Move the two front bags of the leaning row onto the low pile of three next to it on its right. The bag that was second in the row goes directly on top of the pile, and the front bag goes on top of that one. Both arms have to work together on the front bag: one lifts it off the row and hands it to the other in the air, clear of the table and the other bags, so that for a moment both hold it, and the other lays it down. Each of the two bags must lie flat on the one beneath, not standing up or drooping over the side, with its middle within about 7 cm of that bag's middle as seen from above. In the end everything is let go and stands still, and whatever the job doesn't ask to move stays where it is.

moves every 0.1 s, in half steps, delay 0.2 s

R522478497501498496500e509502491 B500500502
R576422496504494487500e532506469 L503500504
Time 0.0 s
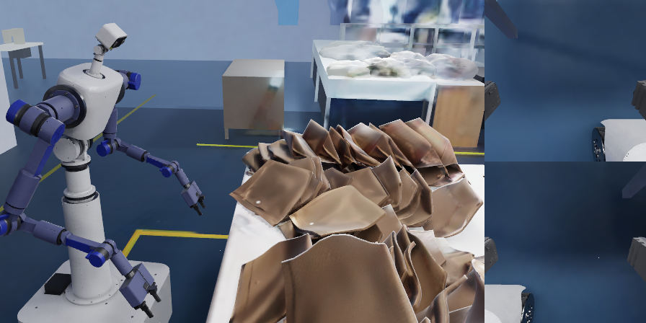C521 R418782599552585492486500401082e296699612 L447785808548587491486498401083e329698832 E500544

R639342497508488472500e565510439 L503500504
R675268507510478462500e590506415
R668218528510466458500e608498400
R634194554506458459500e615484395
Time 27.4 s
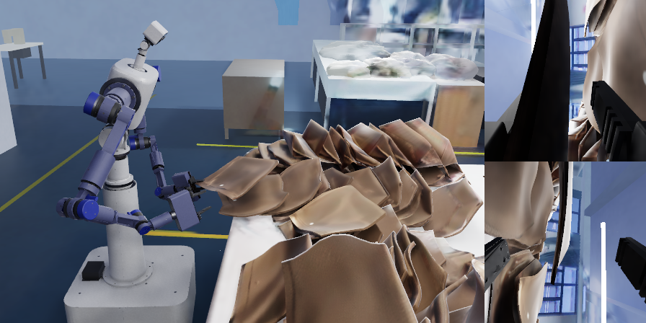C521 R463711689583480552472405510067e354677597 L456721751584467456535594497031e372701854 E500544

L500494502
R500498500 L500494502
R500496500 L500496502
L500496500
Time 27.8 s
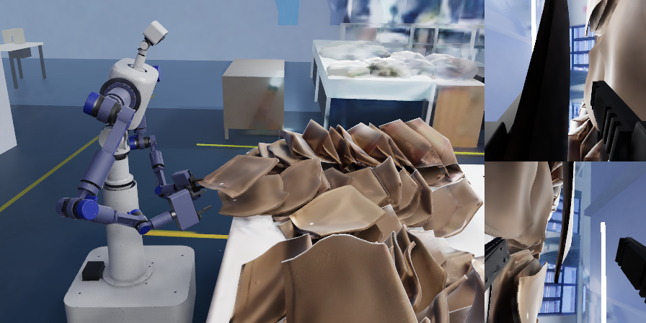C521 R463711689583480552472405510067e354677597 L456719752584467456535594496031e371701856 E500544

L500496500
R502498500 L500496502
L500496502
R500498500 L502496502
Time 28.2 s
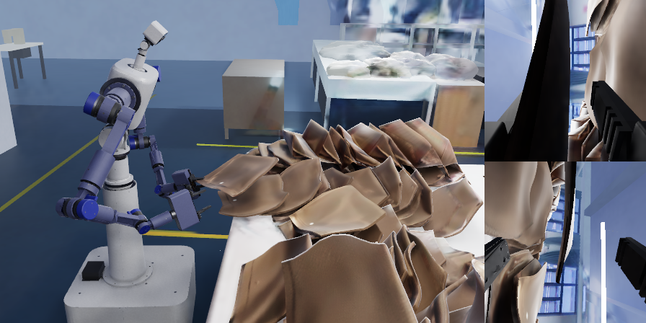C521 R463710689583480552472405510067e354677597 L456718752584467456535594496031e371701856 E500544

R500496500 L500496500
L500496500
L500496502
L500496502
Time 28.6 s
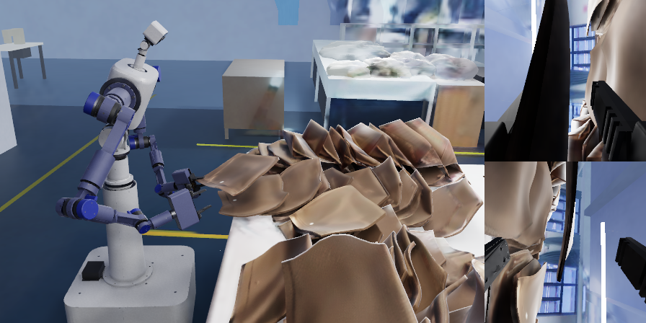C521 R463710689583480552472405510067e354677597 L457717752584467456535594496031e371701857 E500544

R500498500
hold
hold
hold
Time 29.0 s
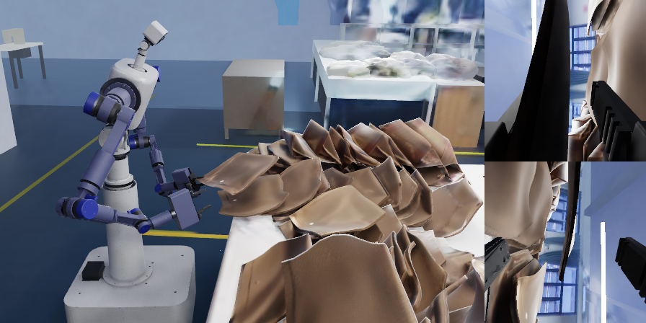C521 R463710688583480552472405510067e354677597 L457716752584467456535594496030e371701858 E500544

hold
L504496504500502498490e508500506
L516490512498508494490e528500526
L532482526498518490490e556496554
L546472542500526486490e582488584
L556466560504530484490e603474607
L566462576506534484490e617454625
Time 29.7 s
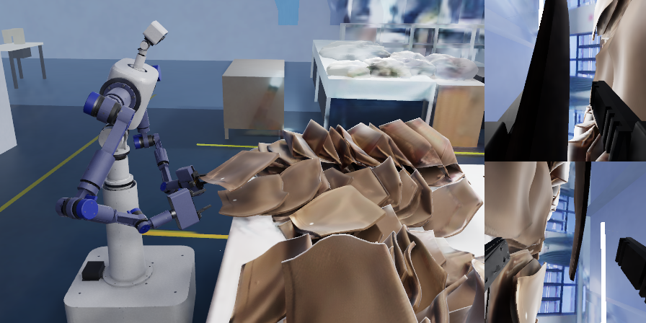C521 R463710688583480552472405510067e354677597 L461714756578463449539592492030e379700866 E500544

L572458592510538488490e621430637
L575454610516536494490e615404647
L579452628520532498490e601378649
L581446644522526504490e577360642
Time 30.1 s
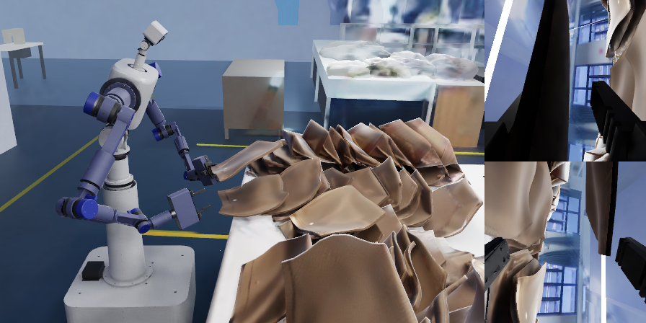C521 R463710688583480552472405510067e354677597 L472707770561459432543589485030e399692888 E500544

L579436656524516508490e549348636
L573428662522508512490e519344624
L565422662518500516490e490352606
L553418654514494516490e466366590
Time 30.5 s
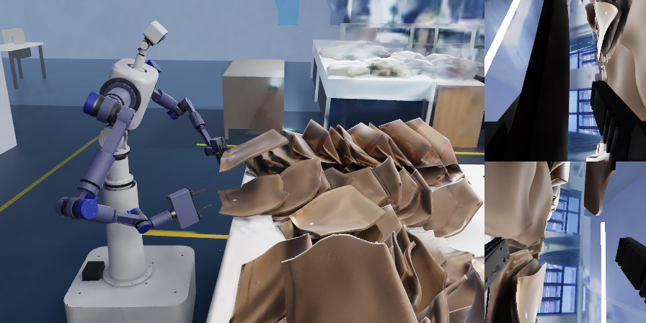C521 R463710688583480552472405510067e354677597 L489695802546475415534593491030e415661920 E500544

L539420640508490514490e452386572
L527426620504488514490e444408556
L518438598500488512490e446432542
L510452572498490508490e456454528
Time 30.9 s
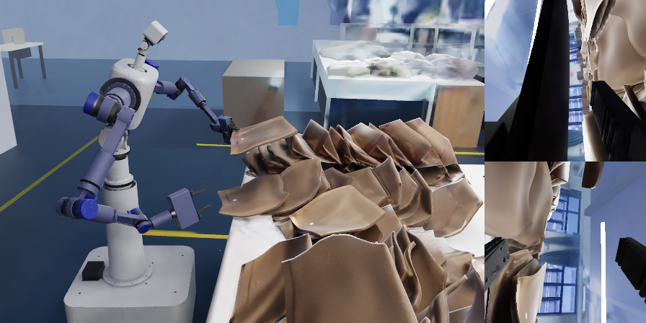C521 R463710688583481552472405510067e354677597 L498679832552488415522598499030e410635938 E500544

L506470540500494504490e472474514
L504488516e488490506
L500498504
hold
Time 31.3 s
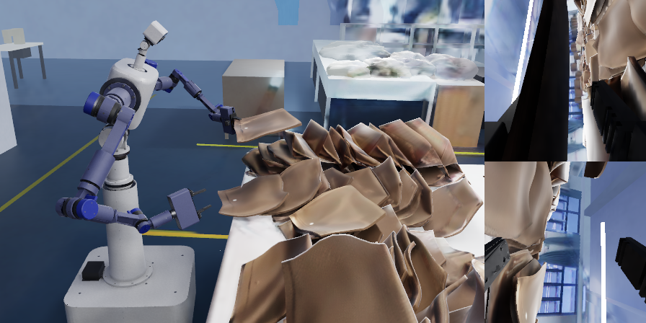C521 R463710689583480552472405510067e354677597 L500671844557491418516599500030e402626944 E500544

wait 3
R502506504e502504504
R506528510502504502500e512516516
R510554520504506504500e524532532
R510572536506506504500e536544548
R512582552504504502500e548550560
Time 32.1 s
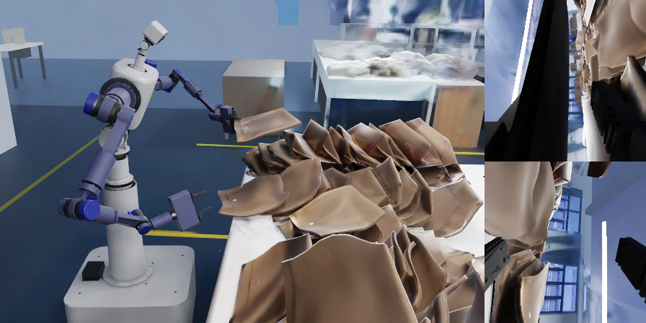C521 R463712689584481551472404510067e355678598 L500671845557491418516599500030e401626944 E500544

R512582570e562552566
R510574582e570548570
R510560586500498496500e576542572
R512546584498494494500e574534568
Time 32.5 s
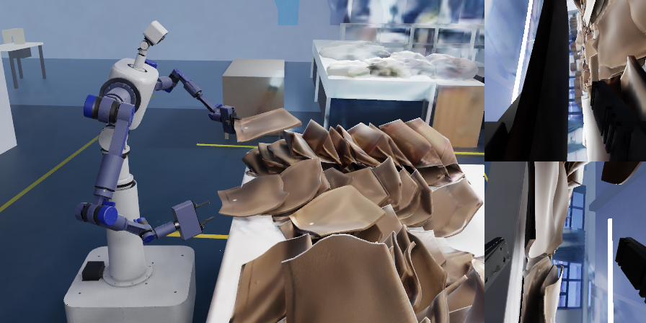C521 R466731701586482548475404509067e366689611 L500671845557491418516599500030e401626944 E500544

R512532574498492492500e568524560
R510520556498494492500e554516546
R506508534498496494500e534508528
R504502514e514502510
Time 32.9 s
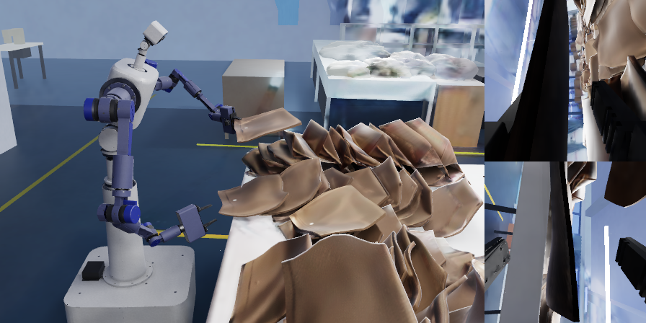C521 R467741717583479552470405509067e380695623 L500671845557491418516599500030e401626944 E500544

hold
hold
hold
hold
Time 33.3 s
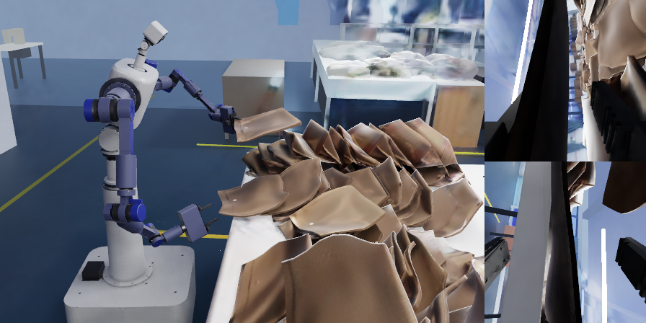C521 R468741720582477553468406509067e384696627 L500671845557491418516599500030e401626944 E500544

R510498506
R520494512
R524492516
R516496510
R516496510
R522494514
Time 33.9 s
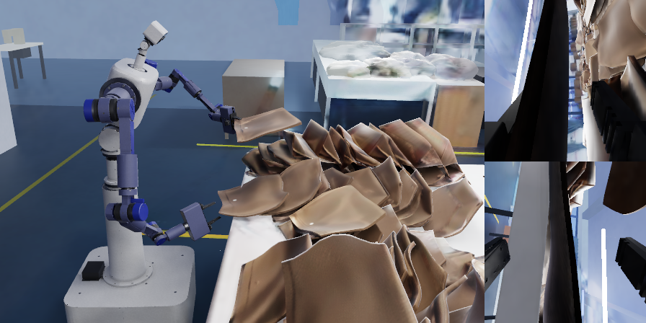C521 R471740722582477553468406509067e385696628 L500671845557491418516599500030e401626944 E500544

R524492516
R514496508
R514496508
R520496512
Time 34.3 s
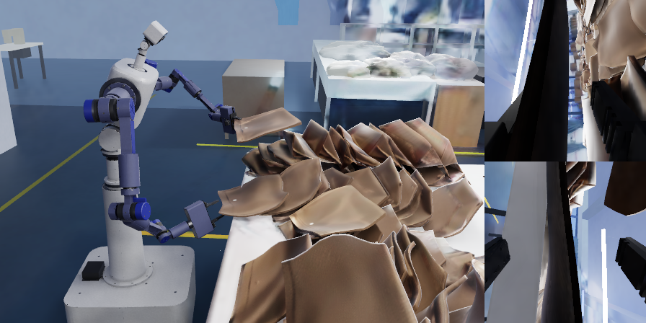C521 R475739724582477553468406509067e388697630 L500671845557491418516599500030e401626944 E500544

R518494512
R516494510
R516496510
R512498508
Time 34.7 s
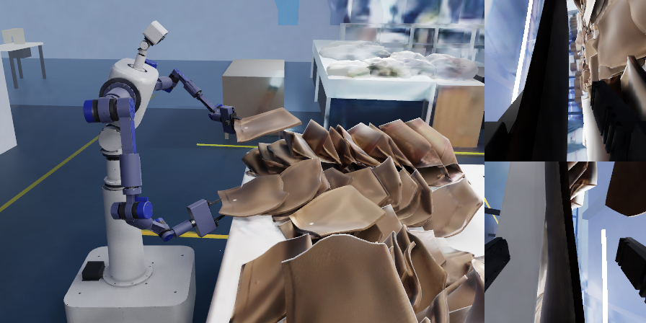C521 R479738727582477553468406509067e389697632 L500671845557491418516599500030e401626944 E500544

R510498506
R512496506
R510496506
R506498504500500500460
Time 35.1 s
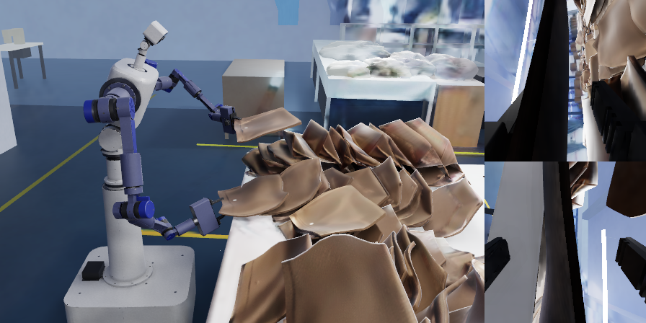C521 R481738728582477553468406509067e391697633 L500671845557491418516599500030e401626944 E500544

R502500502500500500460
R500500500500500500460
R500500500500500500461
R500500500500500500470
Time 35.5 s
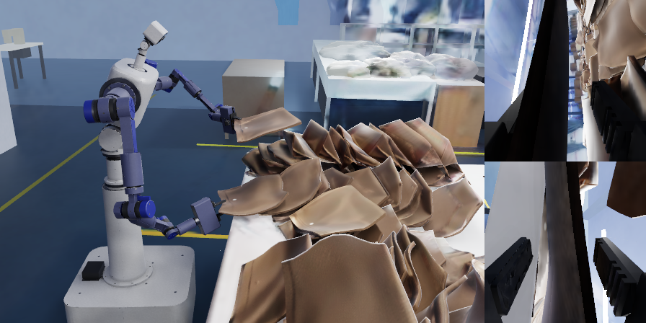C521 R482737729582477553468406509034e391697633 L500671845557491418516599500030e401626944 E500544

R500500500500500500472
R500500500500500500473
R500500500500500500473
R500488500
R498476500500500496490
R498482500
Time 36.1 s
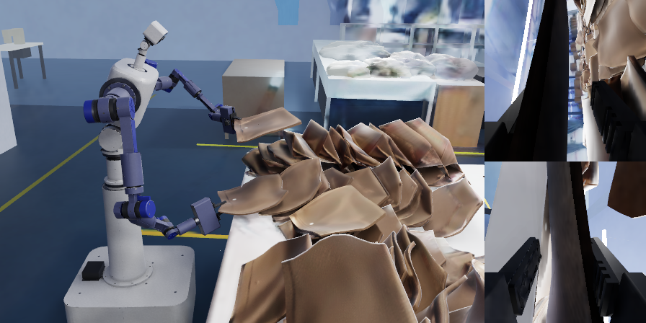C521 R482737729582478553468406509028e391697633 L500671845557491418516599500030e401626944 E500544

R498482500
R498474500498500496490
R498482500
R500494500
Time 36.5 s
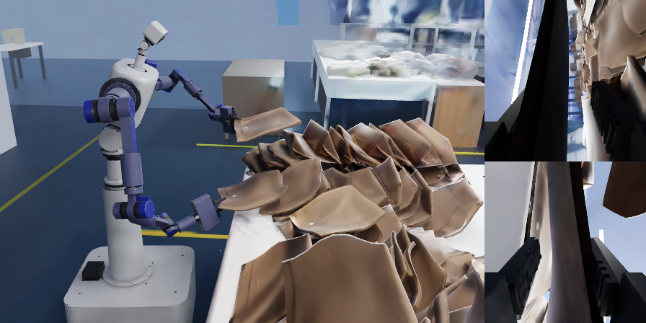C521 R482733729581476553466406510028e391696631 L500671845557491418516599500030e401626944 E500544

hold
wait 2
R504492494e502498494
R512470480502502498490e512488472
R520442460502502496490e526476444
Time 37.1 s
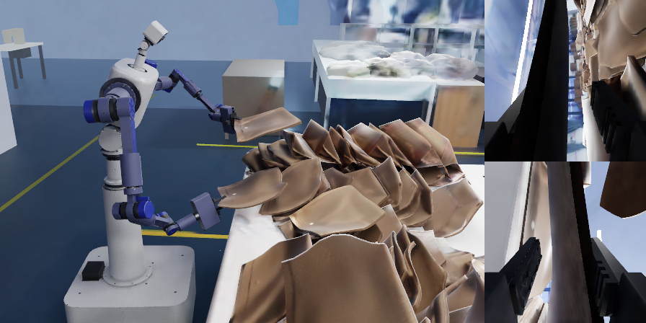C521 R482731729581475553465407510027e391696629 L500671845557491418516599500030e401626944 E500544

R524416444502500494490e536460420
R522400432502500496490e542444402
R516392426e544428394
R506390426502498502490e538416392
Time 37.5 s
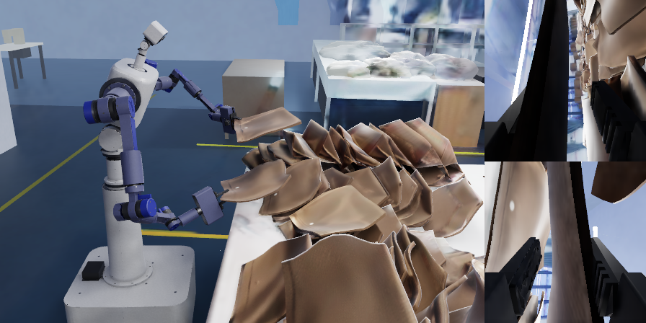C521 R486717720581472552463408509027e396689617 L500671845557491418516599500030e401626944 E500544

R494394430500498506490e530408396
R484402436498500508490e522404406
R478414444498498510490e514406418
R476428454498498510490e506416434
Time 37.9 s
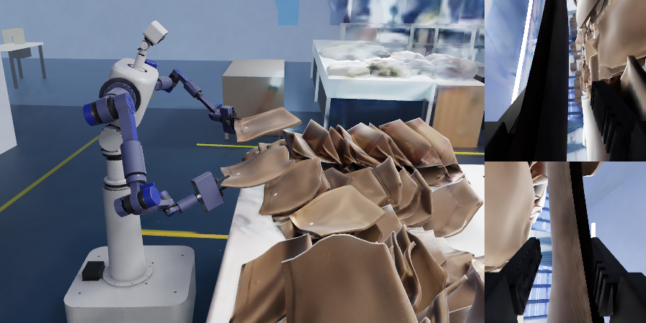C521 R486694705581474552465407508027e403672596 L500671845557491418516599500030e401626944 E500544

R478446466498500508490e502436452
R486470482500500506490e500462474
R496490494e500486490
hold
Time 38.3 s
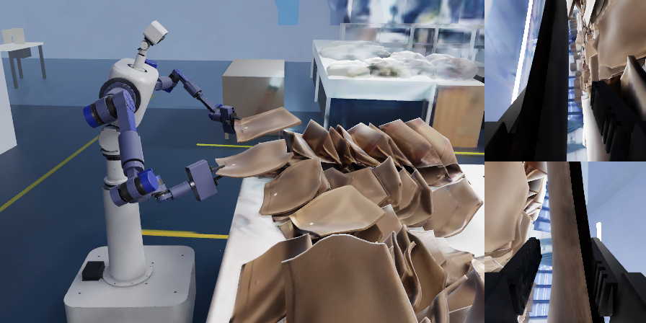C521 R482681697583480553471405509027e405657583 L500671845557491418516599500030e401626944 E500544

hold
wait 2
R520506492498504500490e502500502
R576522464496514502490e508506508
R644532427498528506490e518512516
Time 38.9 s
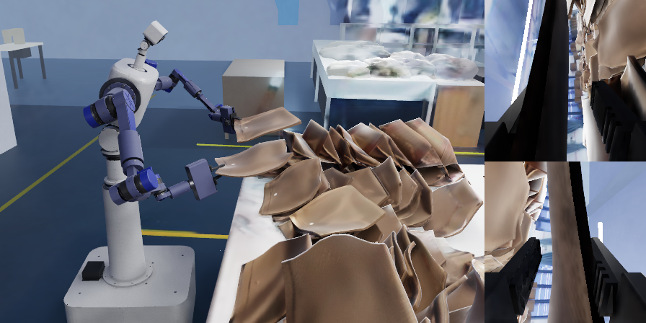C521 R481680696583480553472405509027e404656582 L500671845557491418516599500030e401626944 E500544

R696530389500540510490e526518522
R723518351508548512490e532520528
R723500323518552512490e536520530
R699484315526550510490e538516530
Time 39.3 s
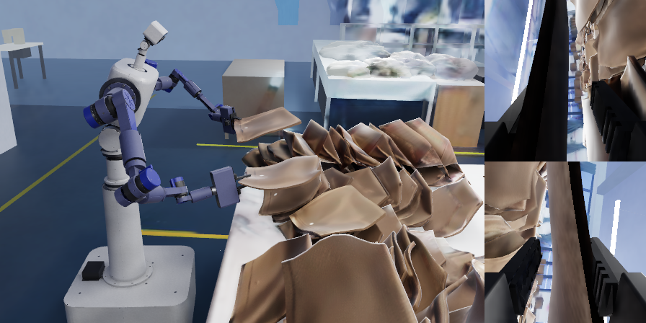C521 R515687678594486532481403516027e409659586 L500671845557491418516599500030e402626944 E500544

R659476325530544508490e534512528
R613476358528534506490e526508522
R562486414520520504490e516506512
R522494470508506502490e506502506
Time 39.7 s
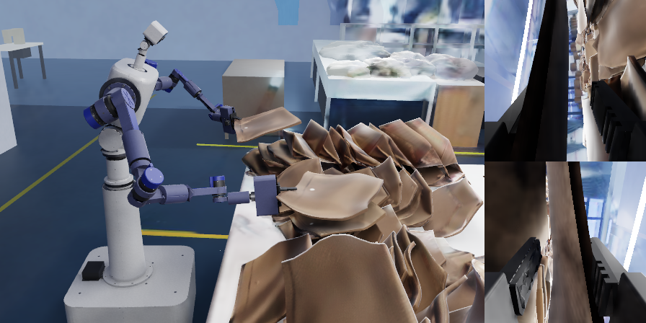C521 R553684640600491496491400503027e415662591 L500671845557491418516599500030e402626944 E500544

R504500496
hold
hold
hold
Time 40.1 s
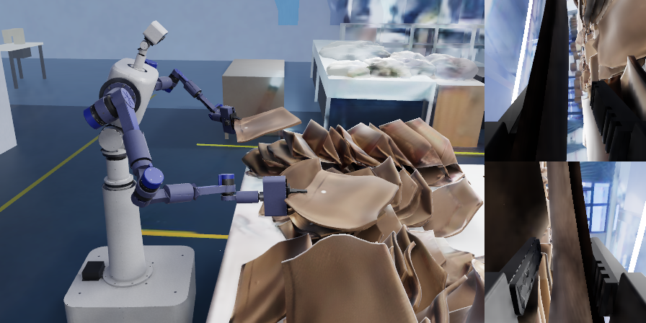C521 R558683633599493490493400497027e417662593 L500671845557491418516599500030e401626944 E500544

hold
R500506500
R500512500
R500514500
R500512500
R502510500
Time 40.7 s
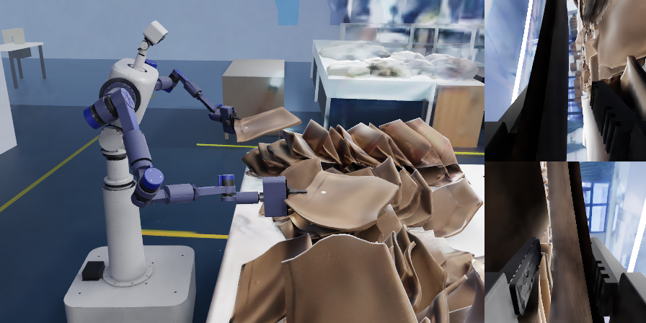C521 R558684633599493490492400497027e417663593 L500671845557491418516599500030e401626944 E500544

R502510500
R500510500502500500490
R500508500
R500508500
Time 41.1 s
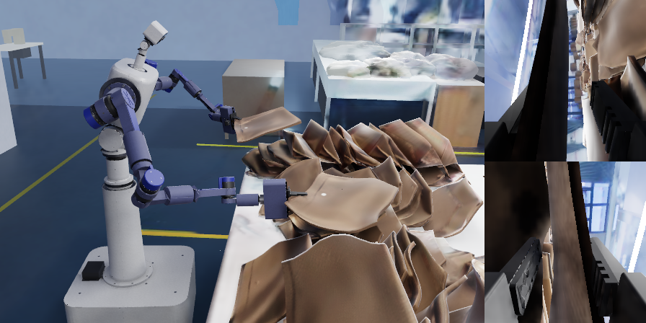C521 R558686633599493490492400497027e417664594 L500671845557491418516599500030e401626944 E500544

R500508500
R500508500
R500506502
R500506502
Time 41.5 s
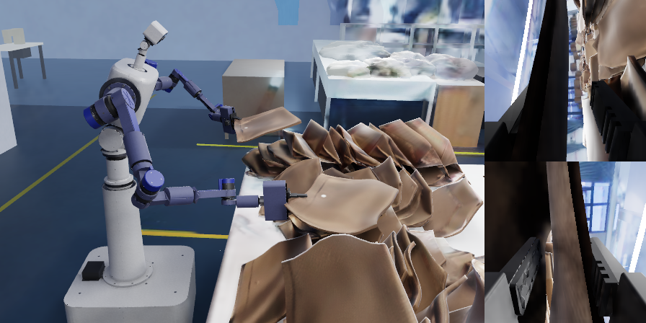C521 R558687633599493490492400496027e417665595 L500671845557491418516599500030e401626944 E500544

R500506500
R500506500
R500504500502498500490
R500506500
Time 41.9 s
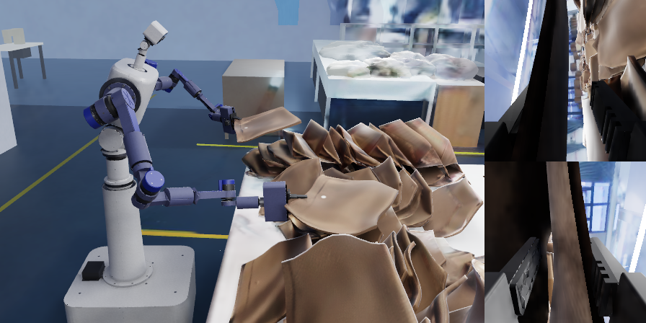C521 R558689633599493490492400496027e417665595 L500671845557491418516599500030e401626944 E500544

R500506500
R500506500
R500506500
R500506500
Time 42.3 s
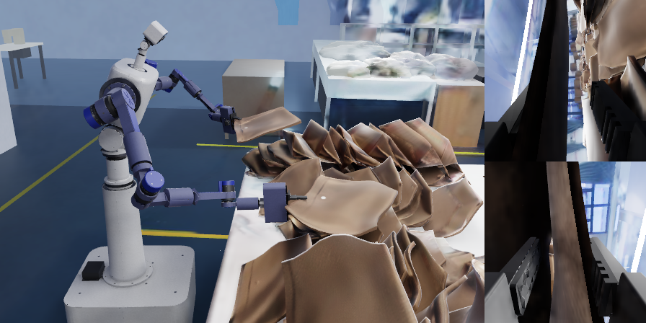C521 R558690633599493491493400495027e416666595 L500671845557491418516599500030e401626944 E500544

hold
R500502500500500500526
R500502500500500500526
R500500502500500500520
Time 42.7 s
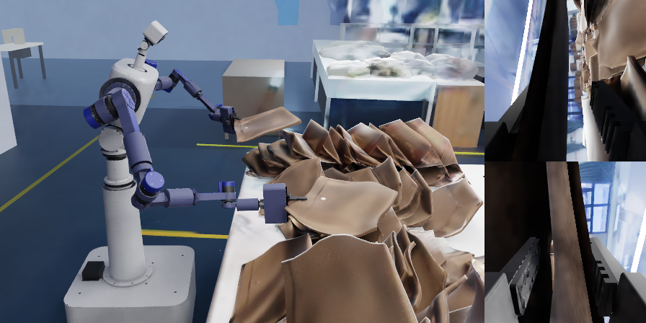C521 R558690633599493491492400496029e416666596 L500671845557491418516599500030e401626944 E500544

R500500500
hold
hold
hold
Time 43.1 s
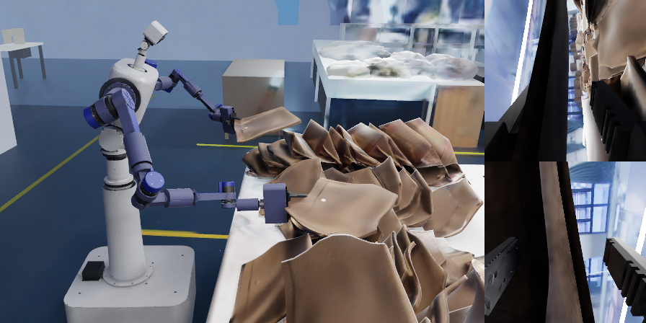C521 R558690633599493491492400496051e415666595 L500671845557491418516599500030e401626944 E500544

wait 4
R476504504e486502492
R418514508e454498470
R374518511e432490454
R392516509e444488462
R450508504e474494484
R490504500
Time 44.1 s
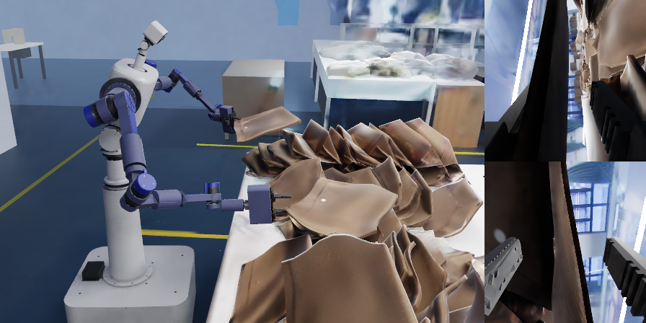C521 R542693636599493492492400495051e408665590 L500671845557491419516599500030e401626944 E500544

hold
hold
hold
R498504536500494498500e506508510
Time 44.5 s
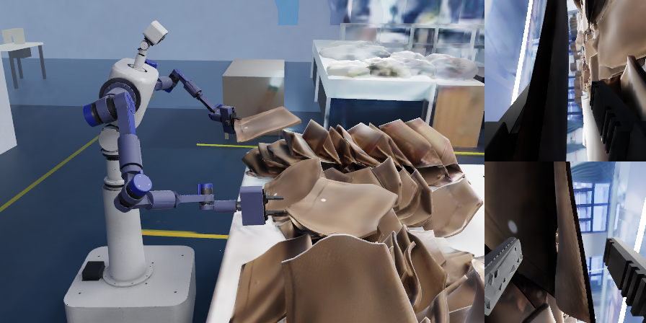C521 R537694635599493491493400495051e405665588 L500671845557491418516599500030e401626944 E500544

R493510636500476496500e522528536
R479508760498454494500e544548570
R449486860496436488500e564556600
R459484730498458490500e542534566
R429462748498452486500e548528576
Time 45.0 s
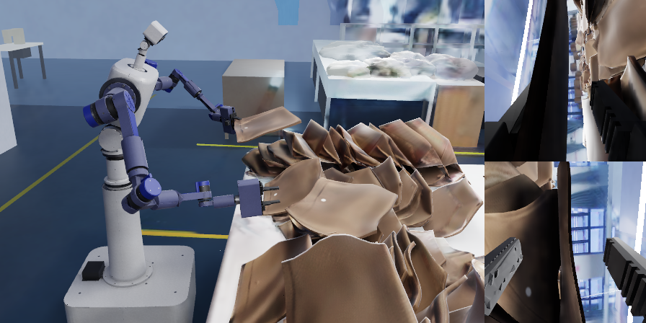C521 R534694672598489514490401495051e411671598 L500671845557491418516599500030e402626944 E500544

R369432843492432474500e567530611
R401448737496454482500e546520580
R395444690498460480500e540510572
R360436711496452474500e545506582
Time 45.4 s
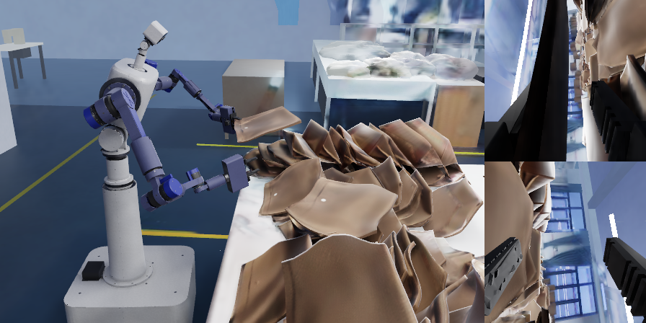C521 R517686728584480550481402493051e421678615 L500671845557491419516599500030e401626944 E500544

R379446665496462478500e536504566
R454478560498486490500e514500526
R492496510
hold
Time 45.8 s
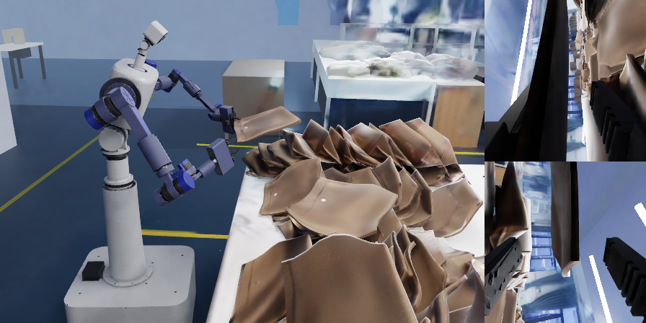C521 R493675766562470572469406487051e430679630 L500671846558491419516599500030e400626944 E500544

hold
hold
R506496510500500500516
R512492518500500500516
R516490520500500500507
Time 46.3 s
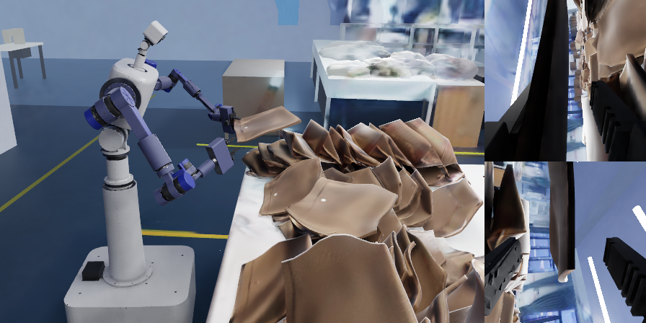C521 R493675766562469572468406488056e430679631 L500671846558491419516599500030e400626944 E500544

R510494512
R508494510
R512494512
R512494514
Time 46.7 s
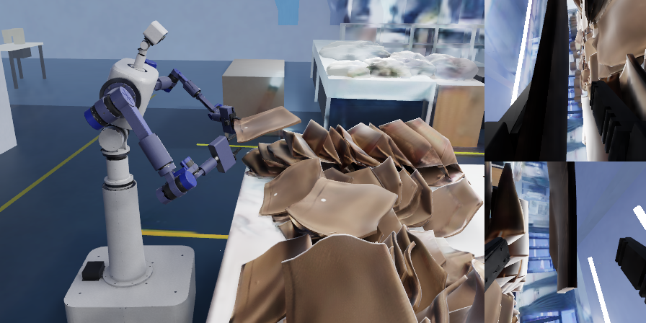C521 R495673769562469572468406488067e432679633 L500671846558491419516599500030e400626944 E500544

R510494514
R506496508
R506496506
R508498508
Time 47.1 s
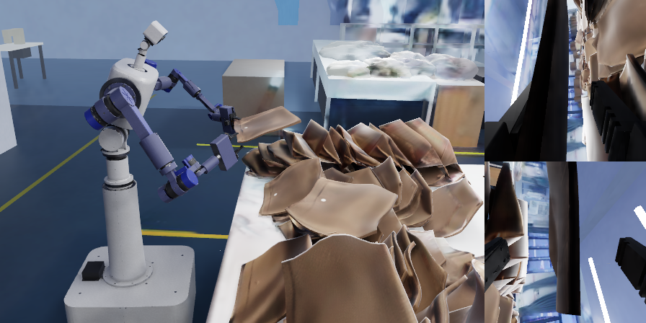C521 R497672772562469572468406488067e433679636 L500671846558491419516599500030e400626944 E500544

R508496508
R508496508
R506496508
R506498506
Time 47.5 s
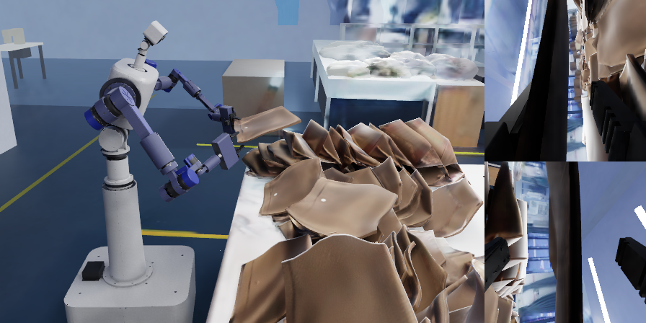C521 R499671774562469572468406488067e434679638 L500671846558491419516599500030e400626944 E500544

R504498504
R504498504
R504498504
R504498504
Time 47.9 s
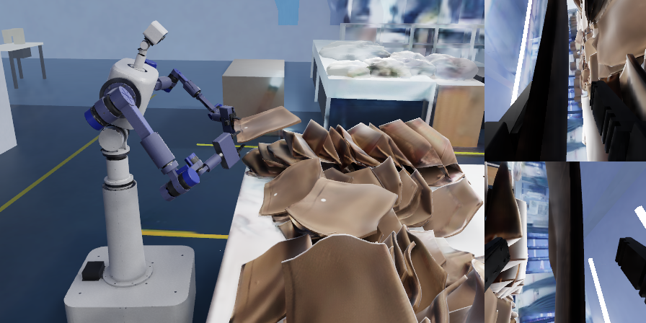C521 R500671775562469572468406488067e434679639 L500671846558491419516599500030e400626944 E500544

R504498504
R504498504
R504500504
R504498504
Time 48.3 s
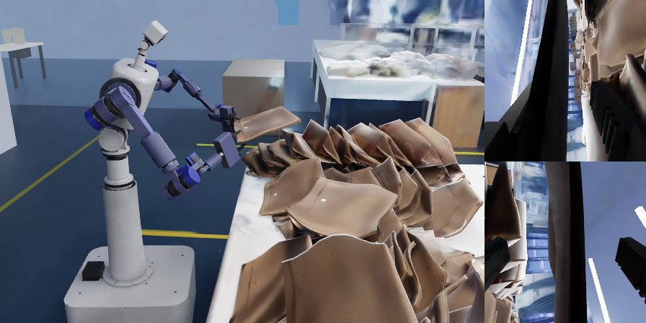C521 R501670776562469572468406488067e435679640 L500671846558491419516599500030e400626944 E500544

R504498502
R502498502
R502498504
R504498504
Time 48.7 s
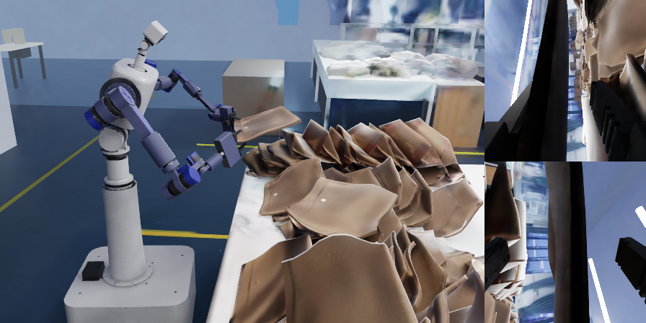C521 R501670776562469572468406488067e435678640 L500671846558491419516599500030e400626944 E500544

R504500504
R502500504
R502498502
R502498500500500500460
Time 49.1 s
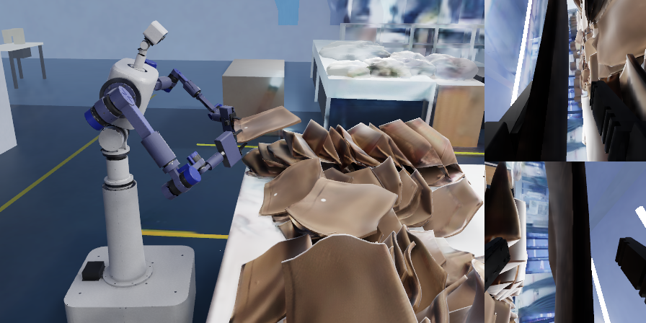C521 R502670777562469572468406488067e435678641 L500671846558491419516599500030e400626944 E500544

R502500500500500500460
R500500500500500500460
R500500500500500500462
R500500500500500500474
